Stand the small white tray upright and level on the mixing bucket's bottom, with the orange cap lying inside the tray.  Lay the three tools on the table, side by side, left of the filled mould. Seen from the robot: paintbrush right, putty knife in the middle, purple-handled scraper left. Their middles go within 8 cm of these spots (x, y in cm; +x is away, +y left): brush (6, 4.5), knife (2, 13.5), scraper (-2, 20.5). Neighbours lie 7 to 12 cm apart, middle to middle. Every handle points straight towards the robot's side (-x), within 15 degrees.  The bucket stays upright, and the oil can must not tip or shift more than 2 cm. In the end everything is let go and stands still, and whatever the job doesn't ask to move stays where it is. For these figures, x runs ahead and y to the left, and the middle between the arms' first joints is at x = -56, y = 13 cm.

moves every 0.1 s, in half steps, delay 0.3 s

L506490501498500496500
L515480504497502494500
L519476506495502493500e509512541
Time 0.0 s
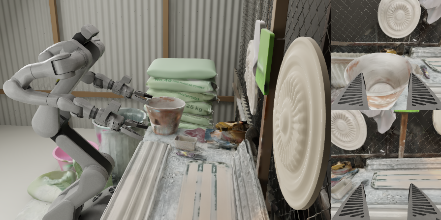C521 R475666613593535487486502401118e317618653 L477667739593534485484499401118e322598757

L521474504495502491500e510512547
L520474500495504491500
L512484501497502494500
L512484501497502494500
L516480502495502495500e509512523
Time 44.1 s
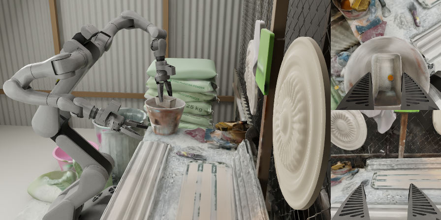C521 R475666613593535487486502401118e317618653 L502668740513598488433499426081e442540796

L496526500
L498526500
L498530500e509526511
L496534500e511530511
L492536503
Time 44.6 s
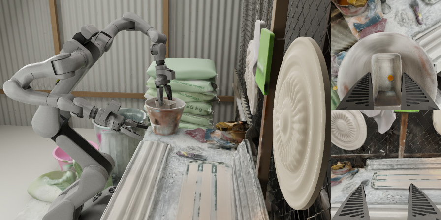C521 R475666613593535487486502401118e317618653 L502674740513598488433499426081e444543796

L496526500
L498524498
L498528500
L496532500
L494534501
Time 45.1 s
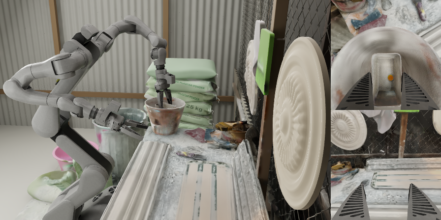C521 R475666613593535487486502401118e317618653 L502681740512598488433499426081e447548797

L496526500
L496526500e507522505
L498528502e509524505
L494534503
L496532500
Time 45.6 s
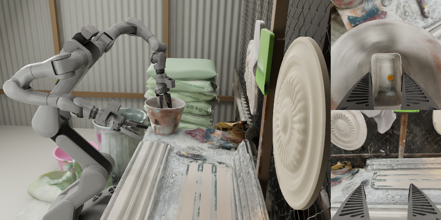C521 R475666613593535487486502401118e317618653 L502688740513598488433499426081e449551797

L500524502
L500524502
L500524502
L498526502
L500524502
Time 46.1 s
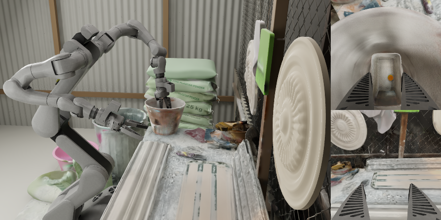C521 R475666613593535487486502401118e317618653 L501694740512598488433499426081e451554797

L498522502
L498518502
L498514502
L498514502
L500514500
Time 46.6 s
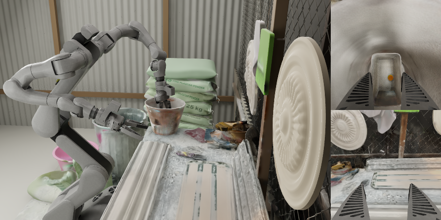C521 R475666613593535487486502401118e317618653 L501700741513598488433499426081e454557797

L500514500
L500512502
L500510500
L500510500
L502510502
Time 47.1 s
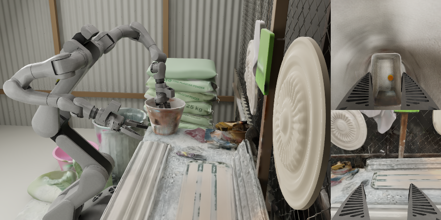C521 R475666613593535487486502401118e317618653 L501703741512598488433499426081e455558796

L502510502
L500508500
L500508500
L502510500
L502512500
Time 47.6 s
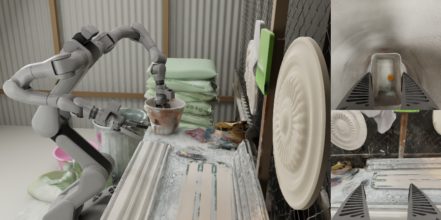C521 R475666613593535487486502401118e317618653 L501705741512598488433499426081e456559796

L502510500
L502506502
L502502502500500500516
L502500500500500500516
L502500500500500500515
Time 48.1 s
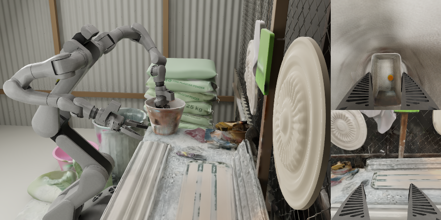C521 R475666613593535487486502401118e317618653 L500707741512599488433499426081e457560795

L502500500500500500505
hold
hold
hold
hold
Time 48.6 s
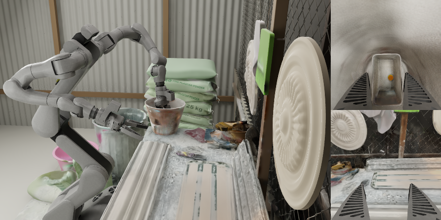C521 R475666613593535487486502401118e317618653 L501707741512599488433499426094e457560795

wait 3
L500488500
L500476500
L500468498
L498466496
L498466496
L498478498
L498478498500500500496
L496474499
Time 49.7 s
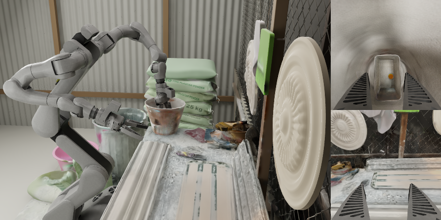C521 R475666613593535487486502401118e317618653 L501701741512599488433499426094e455558796

L496470499
L498468498
L498468498
L498468498
L498466498
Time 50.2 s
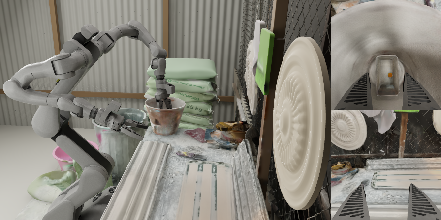C521 R475666613593535487486502401118e317618653 L501695741512599488433499426091e452555797

L500466498
L500468498500500498495
L500468496500500498495
L498466496
L498466498
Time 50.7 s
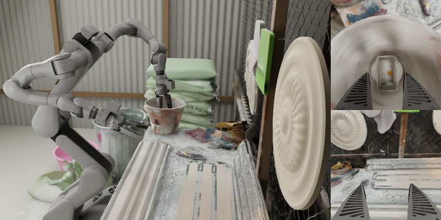C521 R475666613593535487486502401118e317618653 L501687741513598488433500426089e449552798

L500466498
L500468498
L500468498
L500466498
L503466496500500500495
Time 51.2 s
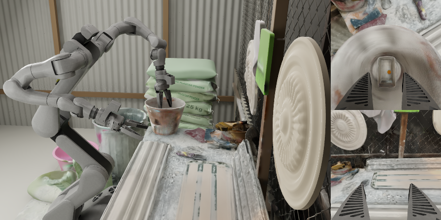C521 R475666613593535487486502401118e317618653 L501680741513598488433500426086e446549799

L505468491500500500495
L503470490
L503470490
L503468490e496468482
L503470490500498500500e494468481
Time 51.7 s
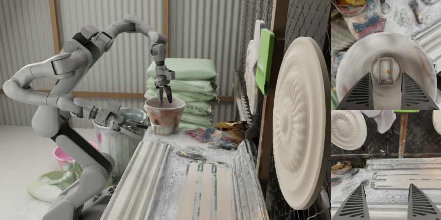C521 R475666613593535487486502401118e317618653 L501673739512598488432499426081e444545797

L505470489
L506478485500498498500
L509484477502496498500
L509488473
L509490475
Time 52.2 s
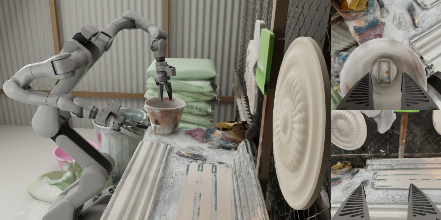C521 R475666613593535487486502401118e317618653 L502666736512599488433499426081e444539793

L505492477500498500500
L505496475502496500500
L507498473
L509498473502498500500
L507500473500496500500
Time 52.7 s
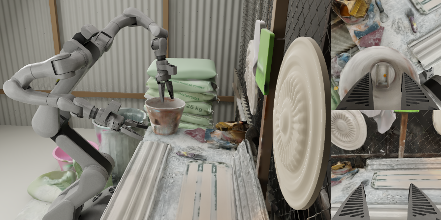C521 R475666613593535487486502401118e317618653 L504664730513598489435500424081e447535787

L505500475
L505500475502496498500
L507500473
L505500471
L505502471500498500500
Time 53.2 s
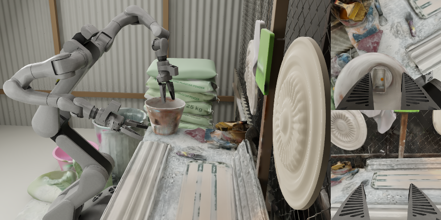C521 R475666613593535487486502401118e317618653 L506663723515598490437501422081e450532781

L505502475502496500500
L507500475
L507500473502496500500
L506500471
L506500471
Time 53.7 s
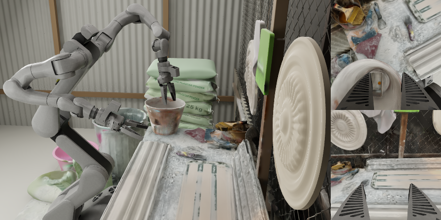C521 R475666613593535487486502401118e317618653 L507663716515598491438503421081e453530774

L507500475500496500500
L505502475
L507500473502496498500
L507500473
L507502473e513504476
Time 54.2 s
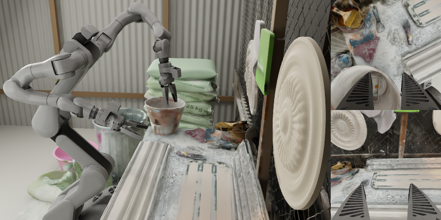C521 R475666613593535487486502401118e317618653 L509663709516598491440503420081e456528767

L505502475500496500500
L505506475
L507506473502496500500
L507506473
L505506473502496500500
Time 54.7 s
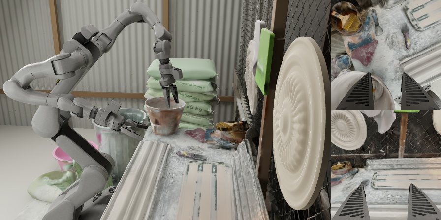C521 R475666613593535487486502401118e317618653 L511663702517598492442504419081e459528760

L505506475
L505508475500496500495
L505512475500496500495
L505514475
L505514475502498500500e518518484
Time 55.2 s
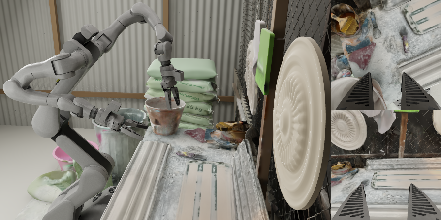C521 R475666613593535487486502401118e317618653 L513664695518598494444505417079e461529754

L505512477e519518488
L504516479500496500500
L503518477
L503518475502496500500
L503518477
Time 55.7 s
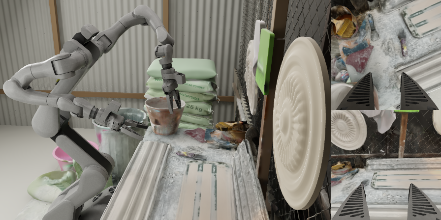C521 R475666613593535487486502401118e317618653 L515667689519598494445506416076e465532749

L504518479e517522488
L504518479500496500492e517524492
L502524482500496500492
L502524482
L504522479502496500500
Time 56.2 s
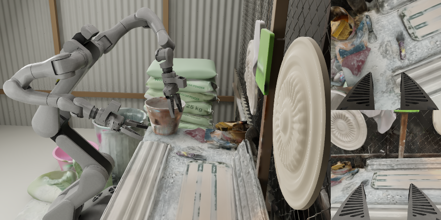C521 R475666613593535487486502401118e317618653 L516671683520598495447507415073e468536744

L504520481
L502520482
L502520482
L504522479500496500500e514526486
L504522479e514528486
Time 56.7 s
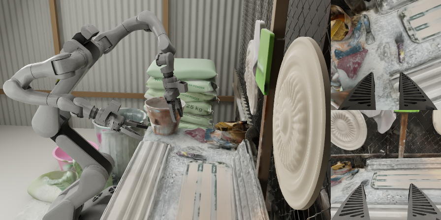C521 R475666613593535487486502401118e317618653 L517676678520598496449507415068e470540739

L500524484
L502522482502498500492
L504520479502496500492
L502522480500496500495
L504522479
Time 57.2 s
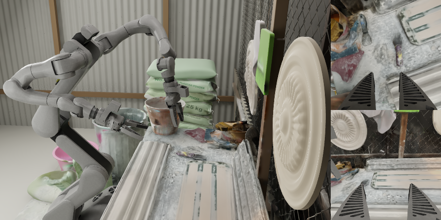C521 R475666613593535487486502401118e317618653 L519681673521598497450508414065e473545735

L504520481
L504520481502498500500
L502522480e510530485
L501522478e510532487
L504526483502496500500
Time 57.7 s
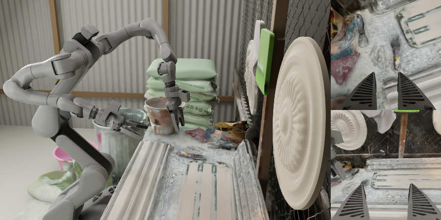C521 R475666613593535487486502401118e317618653 L520685668521598497452508413060e474550729

L504522485
L502520482500498500492
L502520484500498500492
L502518484
L502516484
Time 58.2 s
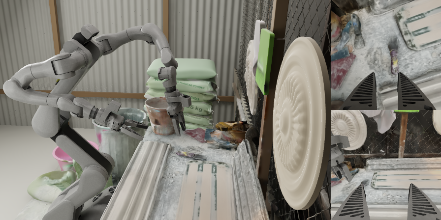C521 R475666613593535487486502401118e317618653 L521690663522598498453509412056e476556725

L502514486
L501514488502498500500
L501512490e505520495
L499510492e506520499
L502514498
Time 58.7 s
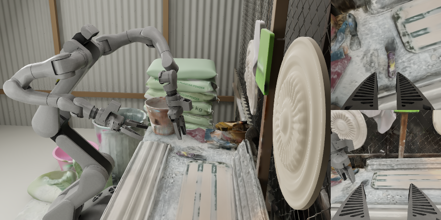C521 R475666613593535487486502401118e317618653 L522694659523597499454509412051e476560721

L504510498
L501508496500498500500
L501508496
L503508496
L503506494
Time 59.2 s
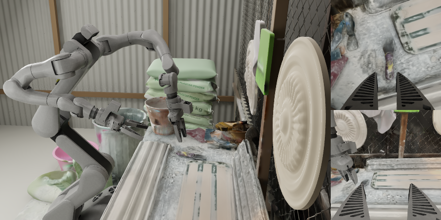C521 R475666613593535487486502401118e317618653 L522696657522598499455509411051e476563719

L501506494
L501508494
L501508496
L501508496502500498500
L501508494
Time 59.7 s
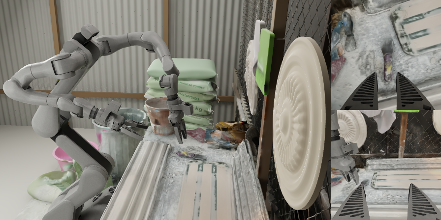C521 R475666613593535487486502401118e317618653 L523698655522598499456509411051e476565717

L503508496
L504504500
L502502504
L502500504
L502500504
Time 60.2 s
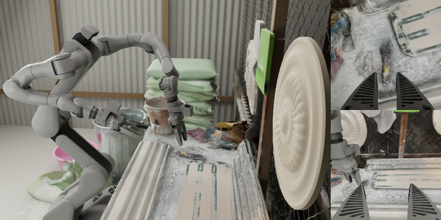C521 R475666613593535487486502401118e317618653 L523699653523597499456509411051e476567715

L503502506e505508505
L502502504
hold
hold
hold
L504510500500498500493
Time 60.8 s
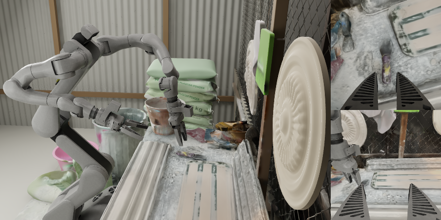C521 R475666613593535487486502401118e317618653 L523699653523597499456510411051e476568715

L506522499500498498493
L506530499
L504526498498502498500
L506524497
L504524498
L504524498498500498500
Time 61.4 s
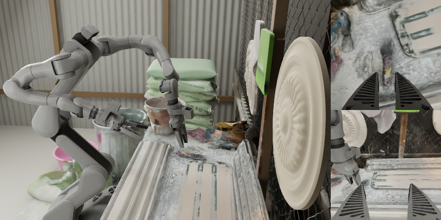C521 R475666613593535487486502401118e317618653 L525704653524597499456510411044e476571715

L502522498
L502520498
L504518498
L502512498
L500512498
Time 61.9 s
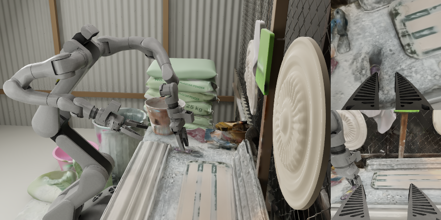C521 R475666613593535487486502401118e317618653 L526709653525597498456510411044e477574714

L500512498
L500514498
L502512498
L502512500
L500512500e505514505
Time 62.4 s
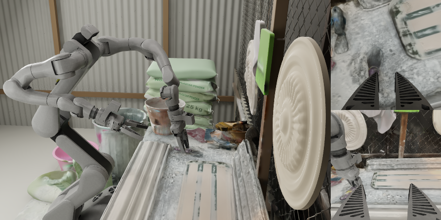C521 R475666613593535487486502401118e317618653 L527711653525597498456510411044e477576713

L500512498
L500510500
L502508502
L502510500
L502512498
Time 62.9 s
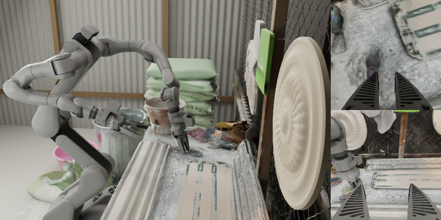C521 R475666613593535487486502401118e317618653 L527714653525597498456510411044e477579713

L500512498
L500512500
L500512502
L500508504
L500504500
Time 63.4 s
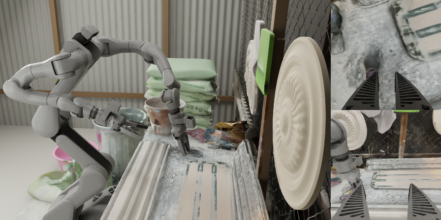C521 R475666613593535487486502401118e317618653 L528715652525597498456509411044e476580712

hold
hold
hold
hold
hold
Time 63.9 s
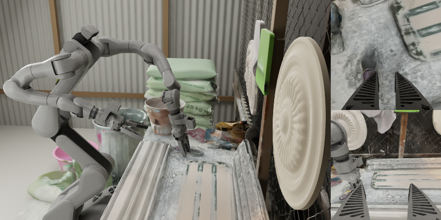C521 R475666613593535487486502401118e317618653 L528716653525597498456510411044e476581712

hold
L496488500
L494476501
L494468501
L494466499
L496474500
L497478508
L494478517502498504500
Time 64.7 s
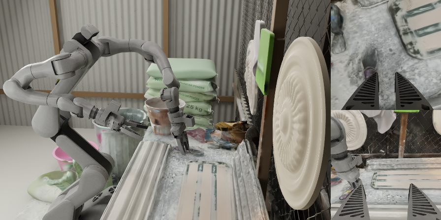C521 R475666613593535487486502401118e317618653 L526712653525597498455510411044e477578714

L495476521503498506500
L497476523503498506500
L498482516
L498490518503498506500
L497494525503498508500
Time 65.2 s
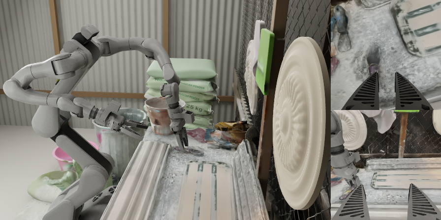C521 R475666613593535487486502401118e317618653 L525708657523597500456510411044e478574717

L502494530503498508500
L500496532503498508500
L501496524503498506500
L500504516
L502512514500498504500
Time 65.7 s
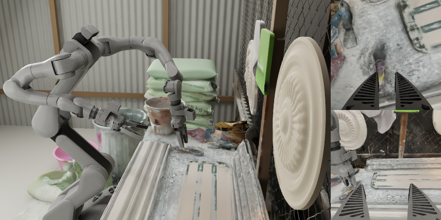C521 R475666613593535487486502401118e317618653 L525706663518598502455510411044e478573718

L502516514
L502516514502500504500
L501516512
L501510508
L499510504
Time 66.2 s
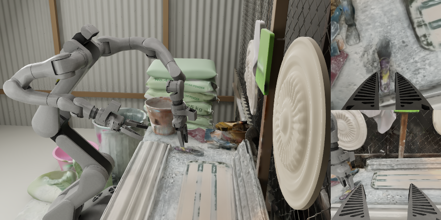C521 R475666613593535487486502401118e317618653 L526709666515599503456510411044e479575719

L500512502
L502514502
L502512502
L500512502
L500512502
